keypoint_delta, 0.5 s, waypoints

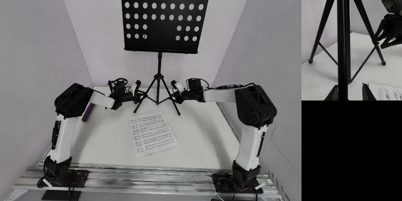R 152 523 646, -68 51 53, -61 1 -79, 33. L -34 515 657, 90 15 42, 43 -5 -90, 33. Camera 665, 1 65 76, 100 -1 0

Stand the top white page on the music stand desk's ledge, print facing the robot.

R533475461505499505497497500 L462484454499516498493517505
